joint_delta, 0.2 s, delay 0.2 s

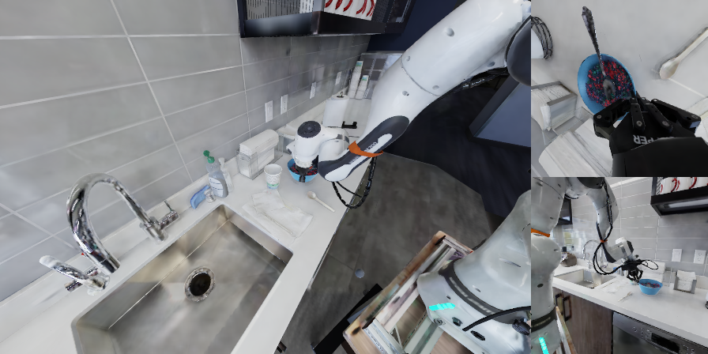R joints 17 18 -9 -128 -44 154 3, 590 50 70, 28 -32 -91, -64 65 -42, 4. Camera 158 511 596, 66 -38 -65, -52 -85 -3

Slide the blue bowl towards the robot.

R513388465371427483622496
